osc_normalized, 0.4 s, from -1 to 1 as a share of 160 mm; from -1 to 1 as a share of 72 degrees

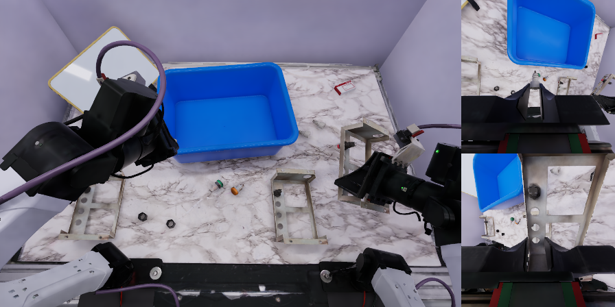R 192 -241 172, 65 43 -62, 3 -84 -54, 37. L 237 163 253, 69 -13 -72, 19 -92 35, 22. Camera -24 32 715, 47 0 -89, 1 -100 1

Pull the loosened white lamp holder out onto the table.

[-0.120, -0.391, -0.348, -0.160, 0.108, 0.018, 1.00, 0.052, 0.162, -0.363, 0.170, -0.084, 0.170, 1.00]
